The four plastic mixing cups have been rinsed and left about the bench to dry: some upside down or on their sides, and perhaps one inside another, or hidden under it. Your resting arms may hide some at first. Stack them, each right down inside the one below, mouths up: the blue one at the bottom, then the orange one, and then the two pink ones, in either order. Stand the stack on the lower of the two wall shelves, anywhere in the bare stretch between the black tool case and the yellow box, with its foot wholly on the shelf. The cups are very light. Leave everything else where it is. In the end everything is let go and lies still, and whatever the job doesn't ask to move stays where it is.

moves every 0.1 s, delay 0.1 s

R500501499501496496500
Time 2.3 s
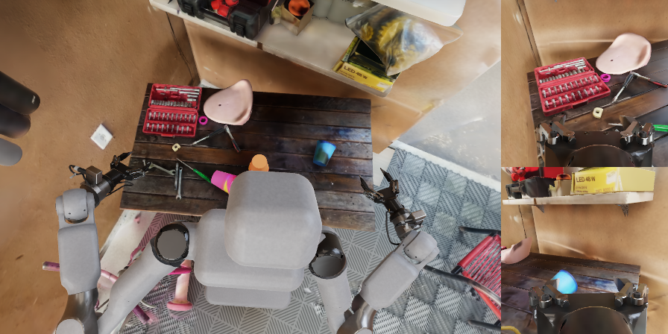C573 R612752323466525591594503534088e578758191 L394751337535560572589503454088e386715196

R500502499502492491500
R501505499503484482500
R499507499504478475500e546471502
R496508503504473470500e556461506
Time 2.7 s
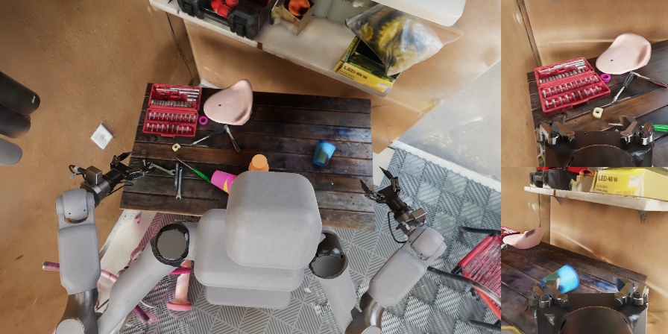C573 R611752323456529585585483549088e586754193 L394751337535560572589503454088e386715196

R490510504503470467500
R484509511503468465500
R480507517503468464500e553457528
R474505523503468464500e554446533
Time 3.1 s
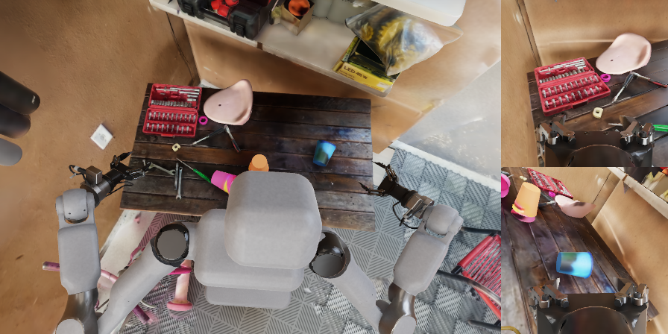C573 R607755327443551564539448576088e608740201 L394751337535560572589503454088e386715196

R469508523501467464500
R466508526500466465500
R465509529500466465500
R467510530500465465500e532439573
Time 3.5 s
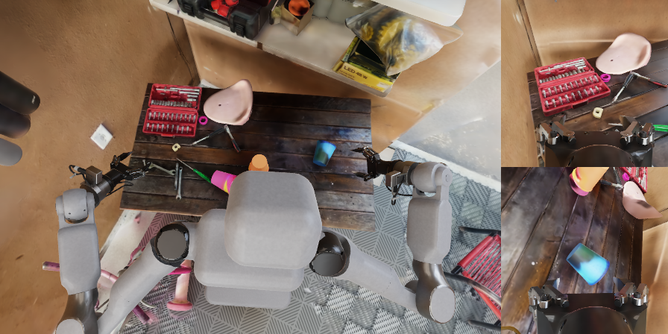C573 R596758338453579539472445578088e628719220 L394751337535560572589503454088e386715196

R468512529499464466500e522435580
R474516524498467469500
R478517521498470473500
R487513514498479481500
